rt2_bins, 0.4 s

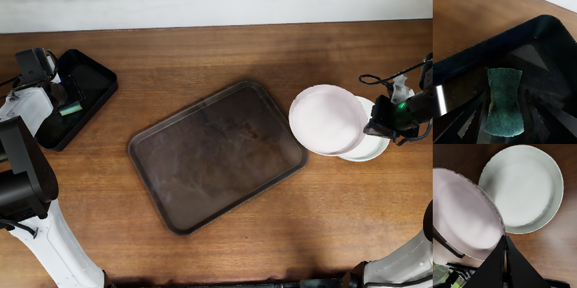R 351 -335 112, 11 24 -96, -35 -90 -27, 3. L 522 425 33, 50 24 -83, 45 -89 2, 63. Camera 69 26 789, 36 -1 -93, -4 -100 -1

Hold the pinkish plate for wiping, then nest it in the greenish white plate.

0 133 84 123 128 129 122 255 129 128 142 128 126 130 80
